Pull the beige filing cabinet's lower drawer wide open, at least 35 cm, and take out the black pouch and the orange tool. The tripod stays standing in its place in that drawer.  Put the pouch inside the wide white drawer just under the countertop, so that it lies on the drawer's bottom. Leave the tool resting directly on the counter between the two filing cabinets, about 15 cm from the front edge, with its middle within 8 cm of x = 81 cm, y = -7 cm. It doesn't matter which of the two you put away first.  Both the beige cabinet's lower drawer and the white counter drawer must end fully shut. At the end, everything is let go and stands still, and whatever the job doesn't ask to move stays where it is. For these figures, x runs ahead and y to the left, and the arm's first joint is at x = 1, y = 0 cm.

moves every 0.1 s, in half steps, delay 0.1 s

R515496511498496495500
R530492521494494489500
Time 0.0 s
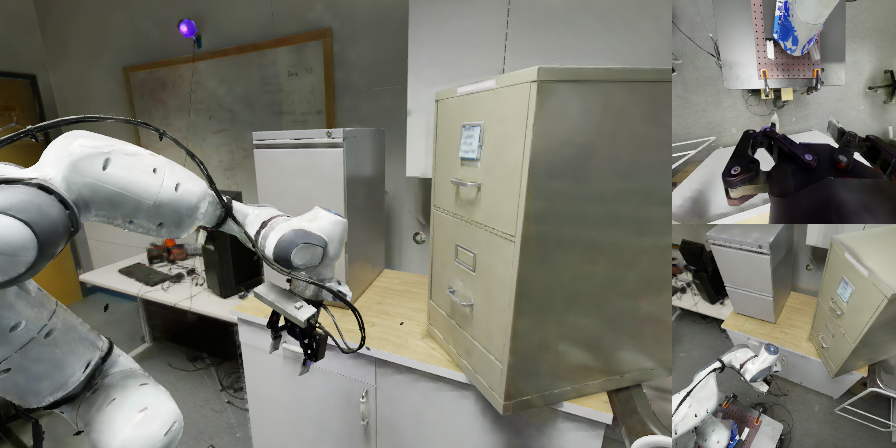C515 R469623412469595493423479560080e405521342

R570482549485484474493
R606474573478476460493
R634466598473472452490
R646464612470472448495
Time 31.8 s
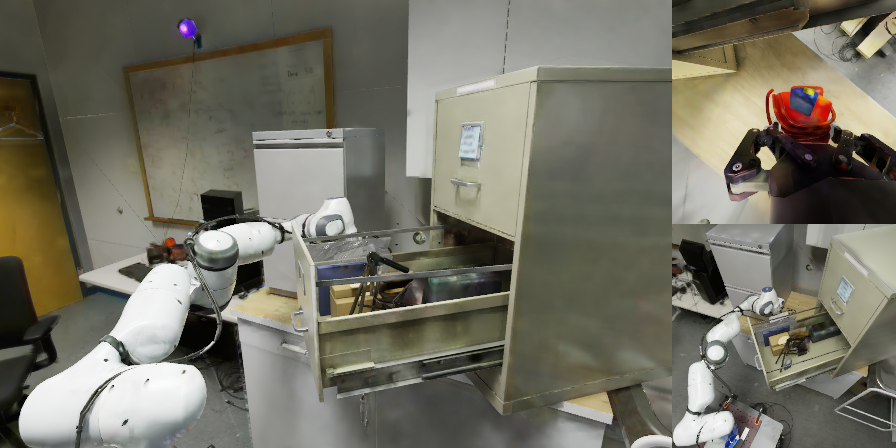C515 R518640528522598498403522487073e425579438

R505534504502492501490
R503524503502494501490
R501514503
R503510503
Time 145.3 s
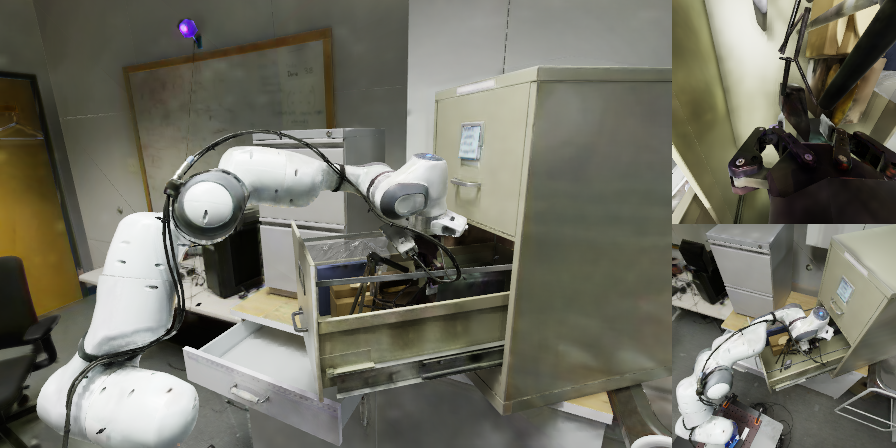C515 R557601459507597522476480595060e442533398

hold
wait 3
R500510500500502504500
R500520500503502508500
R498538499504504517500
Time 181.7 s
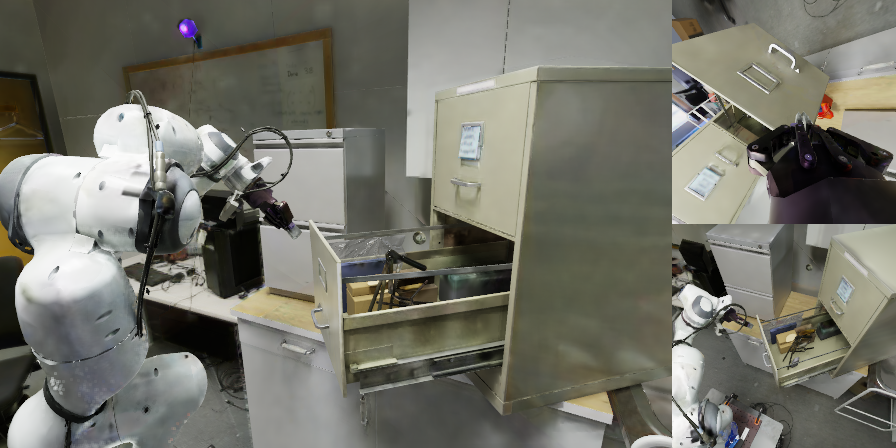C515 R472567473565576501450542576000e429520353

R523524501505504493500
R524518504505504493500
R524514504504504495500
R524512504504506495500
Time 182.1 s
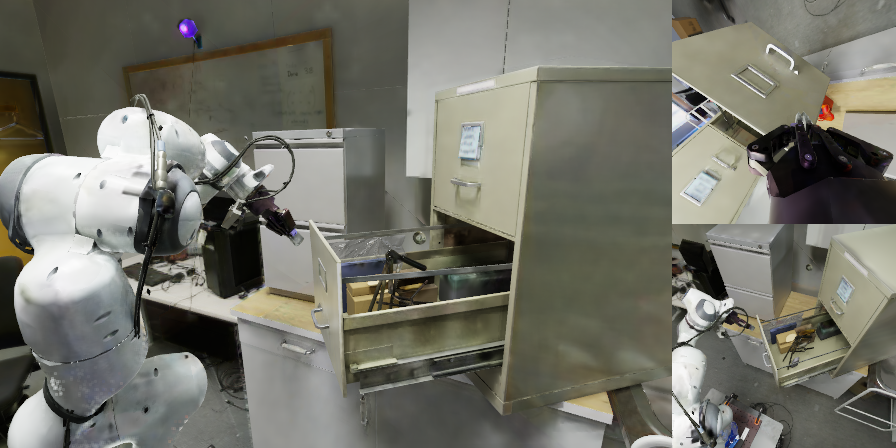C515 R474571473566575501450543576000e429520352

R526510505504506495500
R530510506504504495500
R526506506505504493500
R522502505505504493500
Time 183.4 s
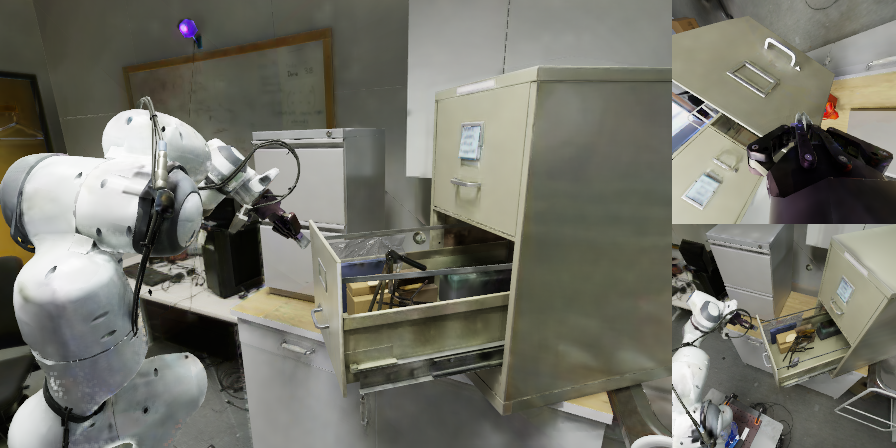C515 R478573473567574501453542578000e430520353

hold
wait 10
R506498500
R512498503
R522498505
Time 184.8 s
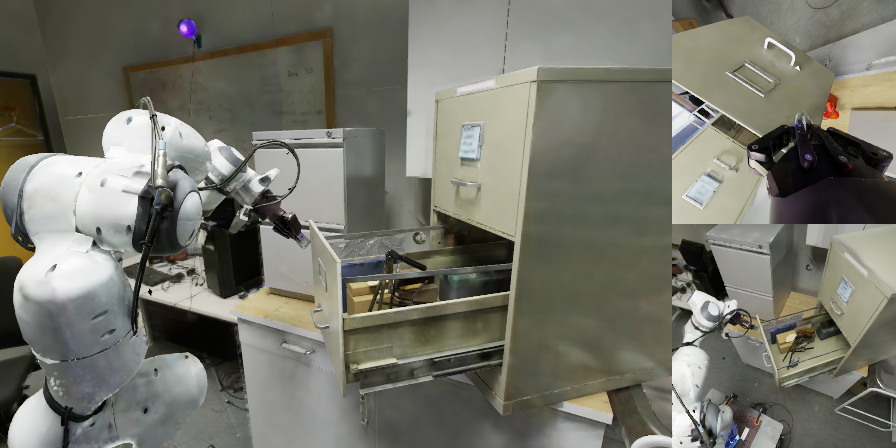C515 R478573473567574501453542578000e429520353

R530500506
R542500509
R552502511
R565500515
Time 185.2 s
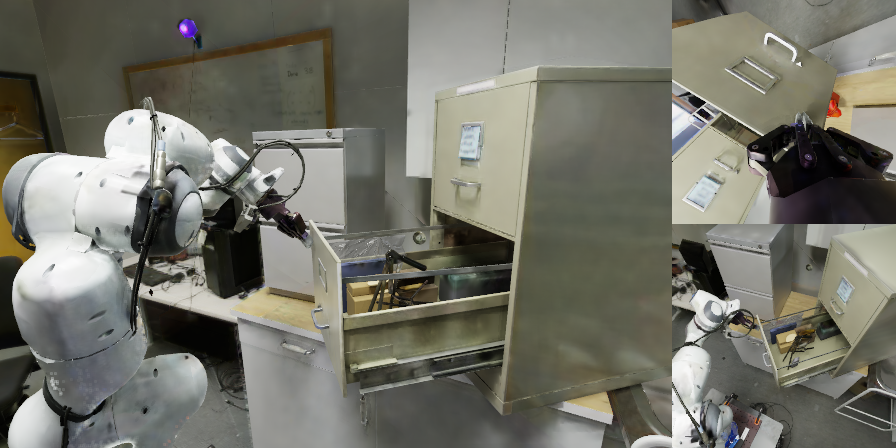C515 R481573474567574501454541579000e430520353

R585500521
R609500524
R627498528
R608498522
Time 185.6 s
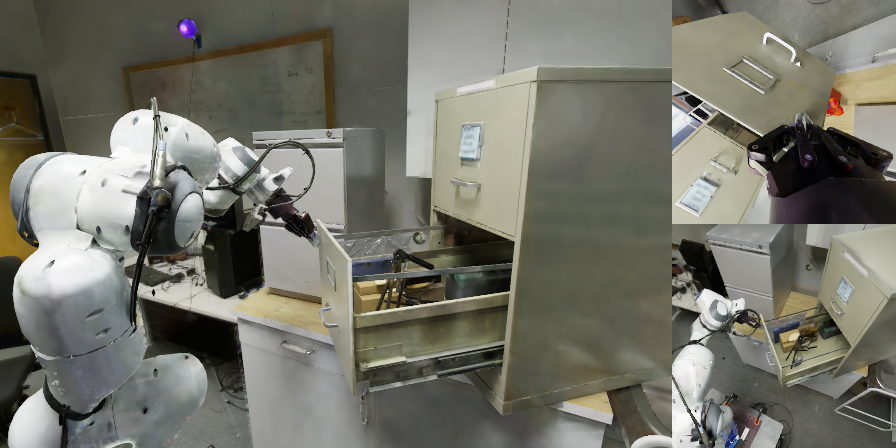C515 R486573475566575502453540579000e430520354

R611498521
R611498521494500498500
R603498520
R612498522
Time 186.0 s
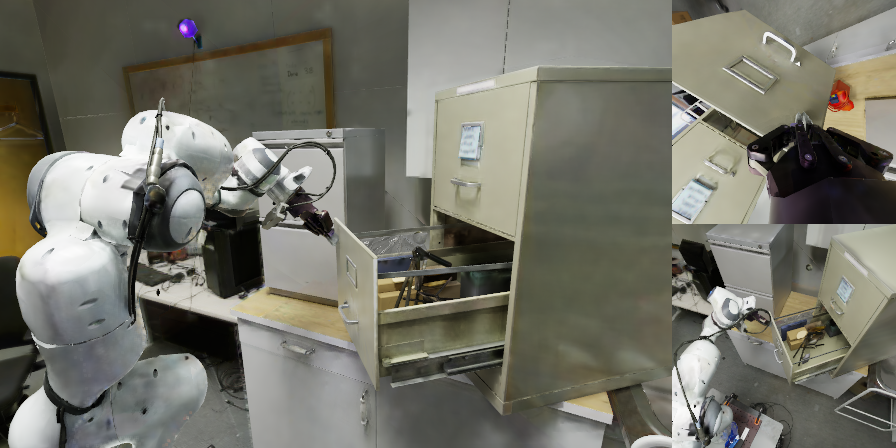C515 R500573478566575503452540578000e429520360

R619496522494500498500
R615496521495500496500
R621496521493502495500
R623496522493502495500
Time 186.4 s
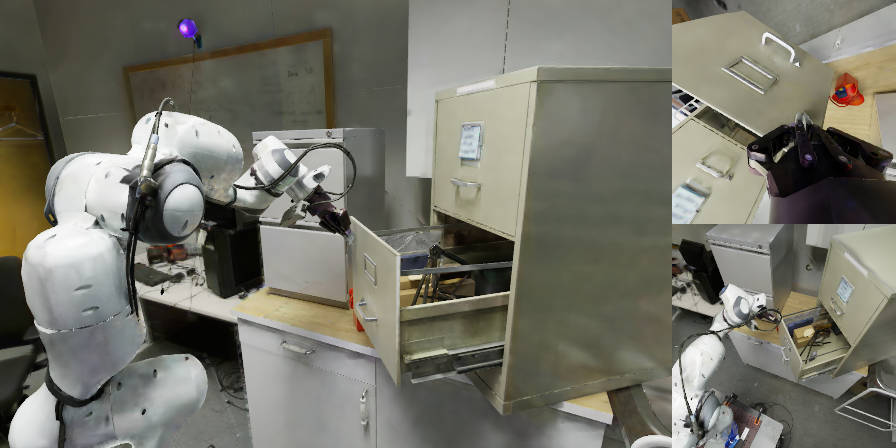C515 R510573481565576503452539578000e428520365

R617496521493502495500
R621494521494502493500
R626494521492500492500
R618494519493500491500
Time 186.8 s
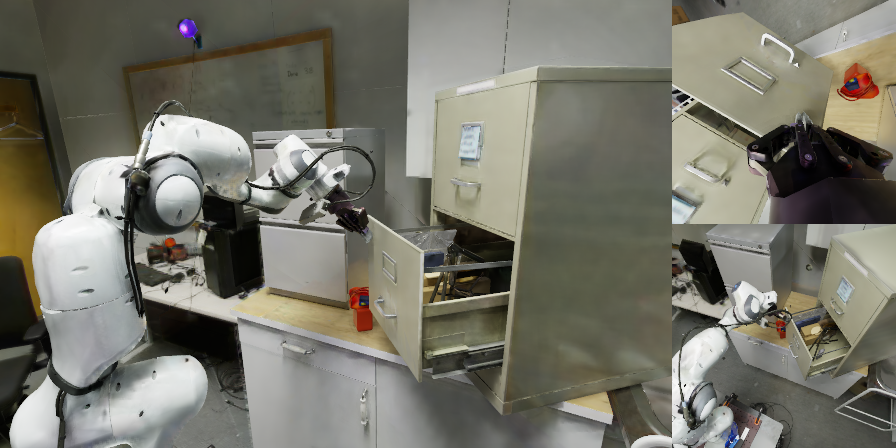C515 R524573484564577503451538579000e425521377

R622494519493500491500
R626494521493502491500
R620494518493502491500
R624494520493502491500
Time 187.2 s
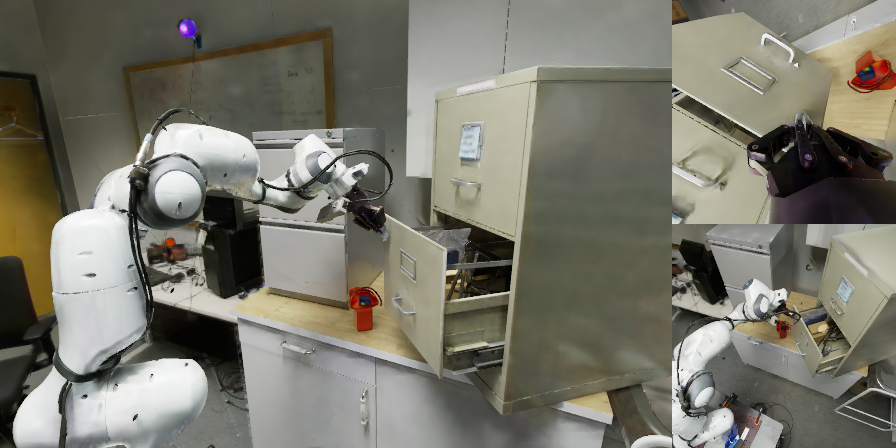C515 R536573487564577503451538579000e424524388

R629494520493500491500
R615494516494500493500
R619494518494500493500
R620494518494500493500
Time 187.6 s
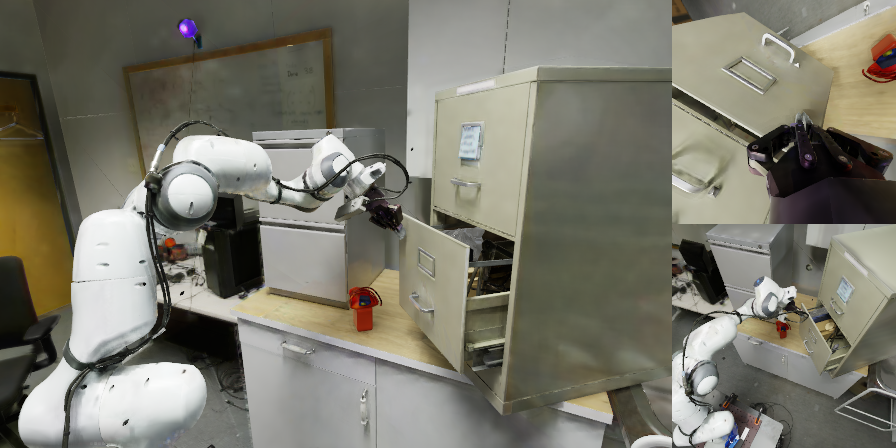C515 R547573489565576502452539578000e425529398

R619494518494500493500
R615494516494500493500
R605494514494500493500
R593494511493502495500
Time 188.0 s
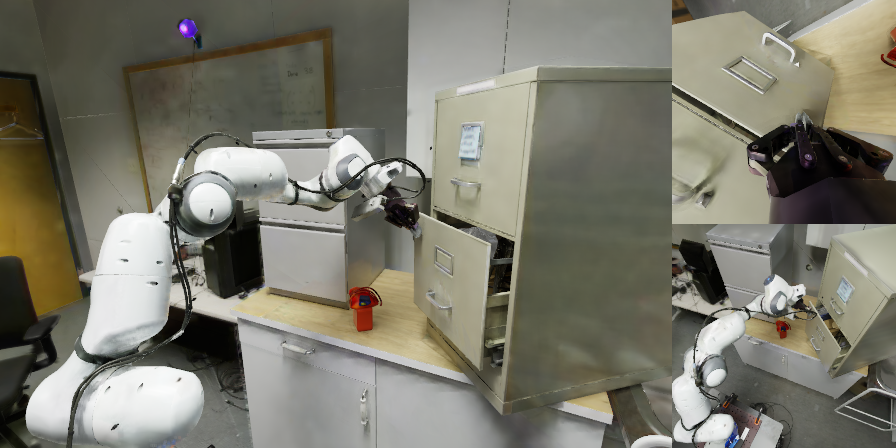C515 R561573492566575503452539578000e433536407

R571494506495502496500
R563494505
R556494502
R551494502
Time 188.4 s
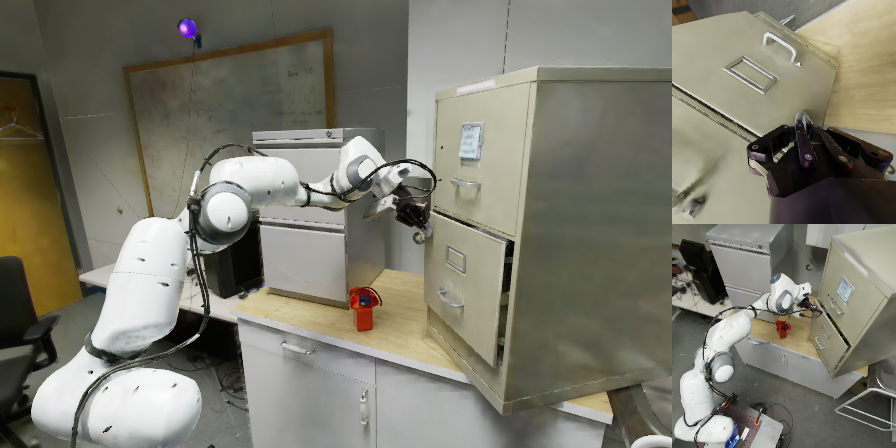C515 R568573494567575502453540578000e438542411

R546494500
R546494500
R546494500
R546494500
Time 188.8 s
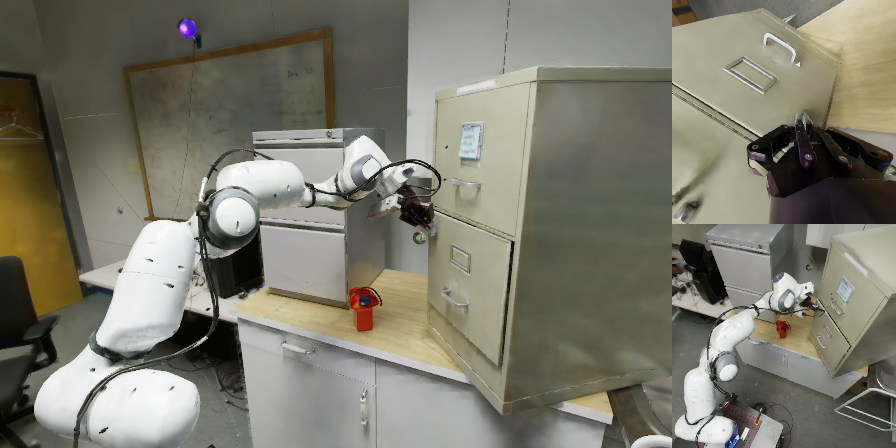C515 R571573495566575501453541578000e441545413

R546494500
R542494498
R536494498
R530494495
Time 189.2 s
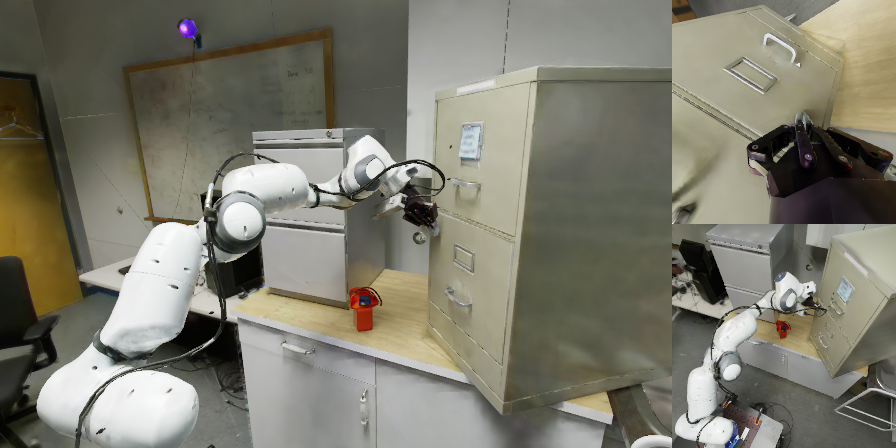C515 R574573495566575501453541578000e444547414

R526494496
R524494495
R524494495
R524494495
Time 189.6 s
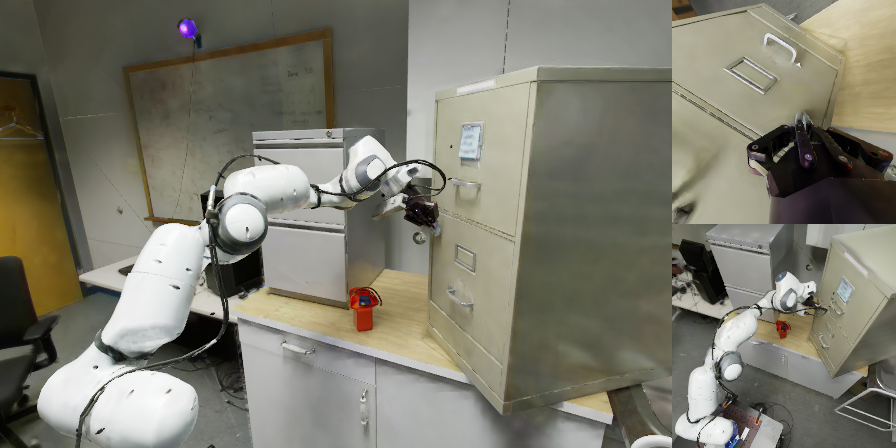C515 R575573496567575500453541578000e445548415

R524494495
R524494495
R510494491
R496496490
R468496482
R442496478
R407494469499498502537
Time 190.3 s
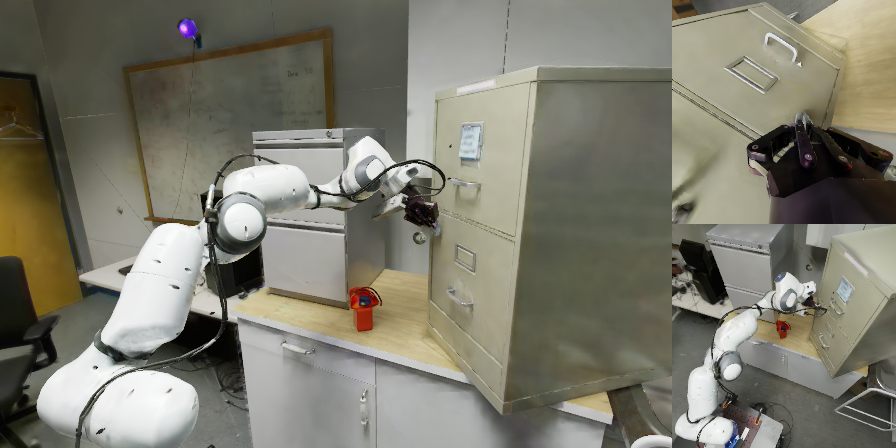C515 R575573495568573500454543578000e443547414

R378494466502500505537
R370496462503500508540
R373502461505500509540
R400510464505498509540
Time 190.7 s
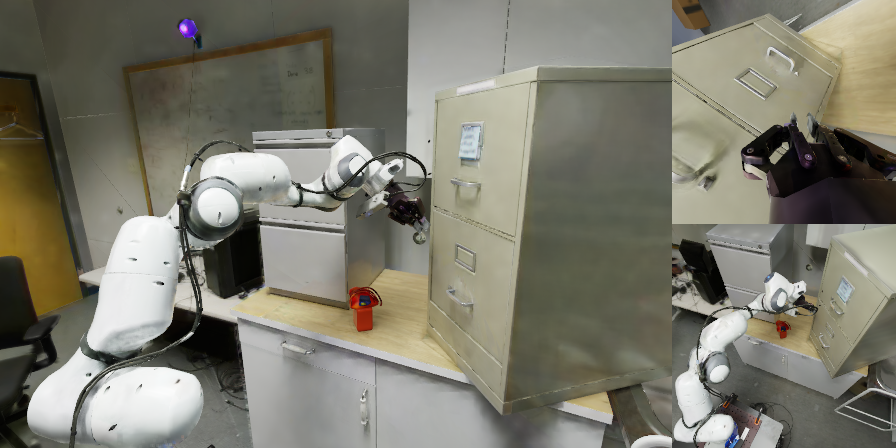C515 R562570493570572499455545577023e433538410

R424514468505498509540
R453516473505498509540
R472514479504500506537
R481510483503500503529
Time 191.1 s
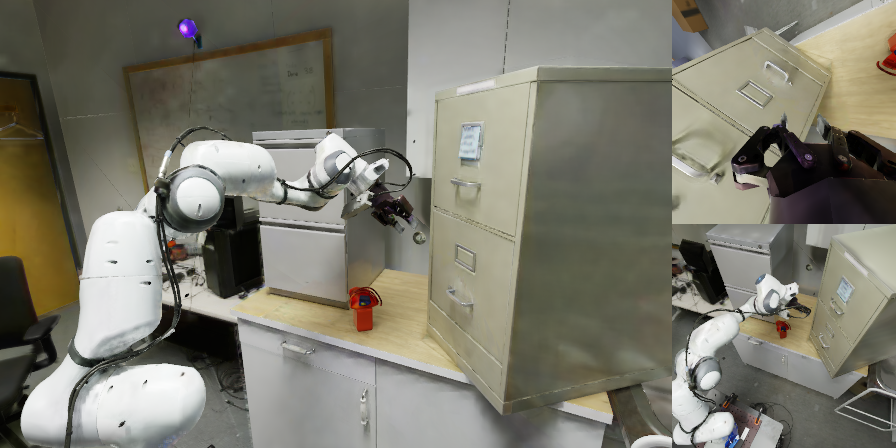C515 R552570491568573500453544577055e427532403

R486508487503502503521
R485506489503502503513
R486504492503500503505
R488502493
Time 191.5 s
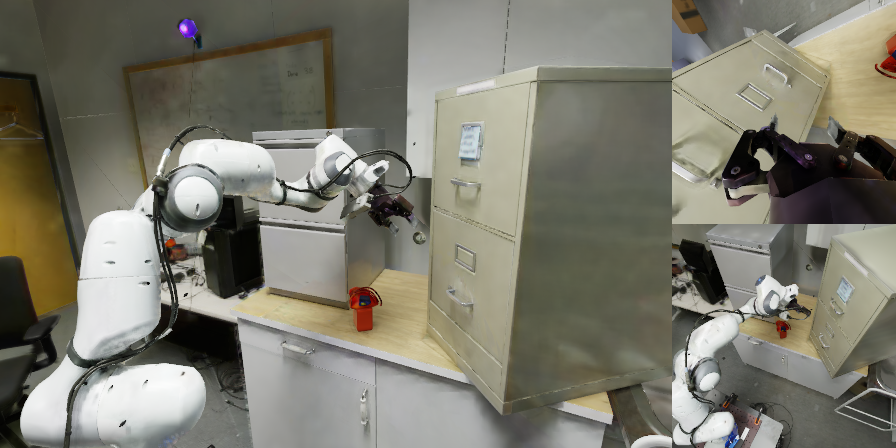C515 R552571490568573500453543577080e427531401

R492500494
R495498496
hold
hold
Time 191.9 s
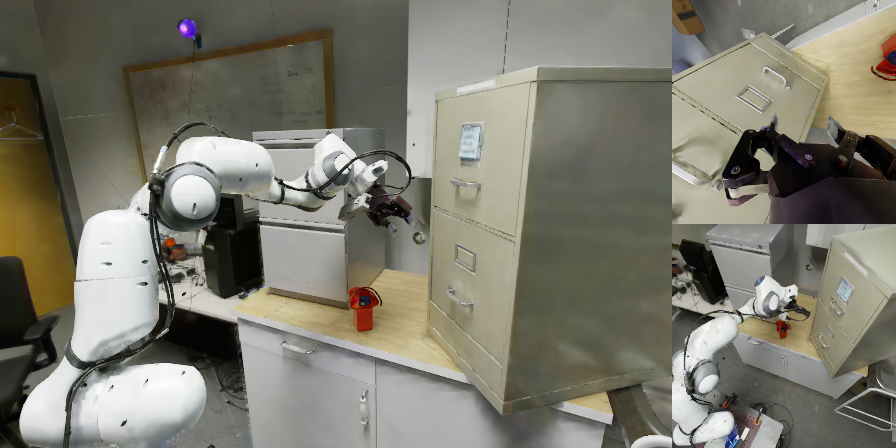C515 R550571489567574501452542577080e426530400

hold
hold
hold
hold
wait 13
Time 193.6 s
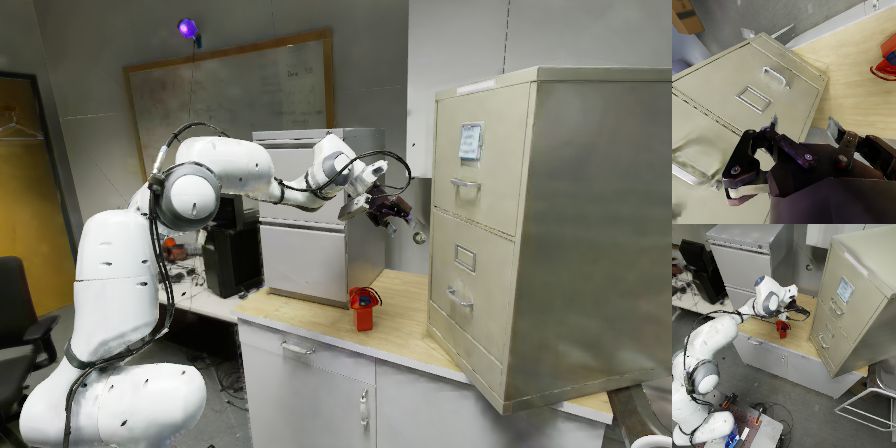C515 R550572489567574501452542577080e426530399

hold
hold
hold
hold
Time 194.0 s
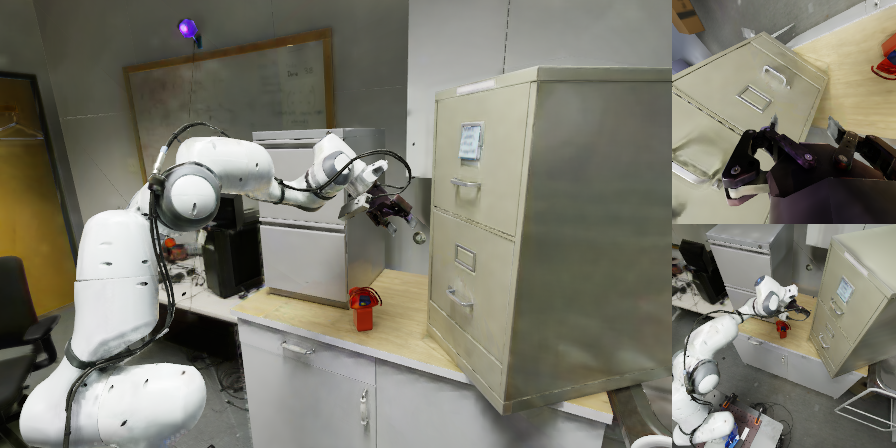C515 R550571489567574501453542577080e426530400

done
